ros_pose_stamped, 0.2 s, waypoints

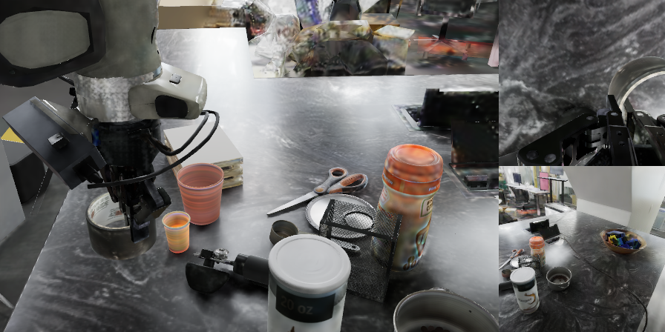R 325 204 116, -3 3 -100, -47 88 4, 7. Camera 353 -280 494, 20 83 -52, 97 -23 0
pose: {position: {x: 0.3249, y: 0.2042, z: 0.1155}, orientation: {x: 0.240, y: -0.970, z: -0.019, w: 0.013}}
gripper: {position: 0.0071}

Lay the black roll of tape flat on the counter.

pose: {position: {x: 0.3193, y: 0.1541, z: 0.0902}, orientation: {x: 0.245, y: -0.970, z: -0.005, w: 0.000}}
gripper: {position: 0.0004}
